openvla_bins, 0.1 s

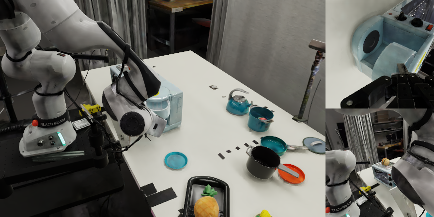R -66 22 1046, 5 -6 100, -34 -94 -4, 0. Camera 805, 0 -83 -56

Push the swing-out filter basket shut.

137 132 125 128 128 128 1
